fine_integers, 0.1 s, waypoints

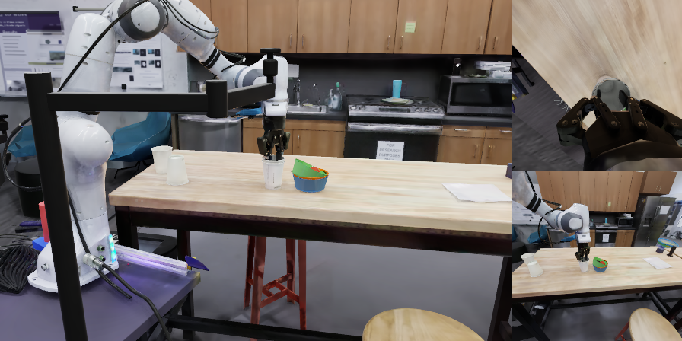R 511 -325 90, 1 1 -100, 93 -37 0, 46. Camera -766 -809 481, 88 38 -29, 40 -92 0
51121,-32463,9005,-25984,-17641,-131,4648

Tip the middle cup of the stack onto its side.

50875,-32325,14504,-25896,-17621,-132,4719
